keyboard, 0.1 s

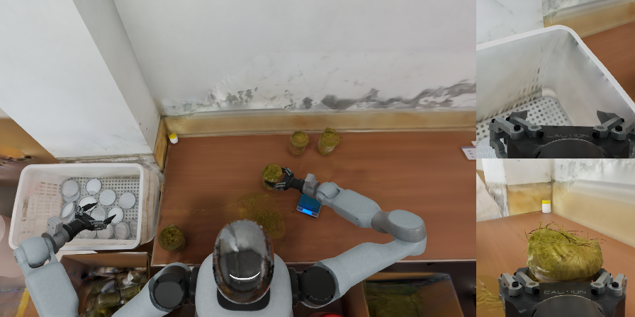R 128 1195 633, -79 34 51, 54 0 84, 84. L -566 1075 419, 39 58 72, 86 4 -50, 101. Camera 1273, -2 85 52, 100 2 0

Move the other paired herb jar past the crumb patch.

R> d14 w6 e2 x41
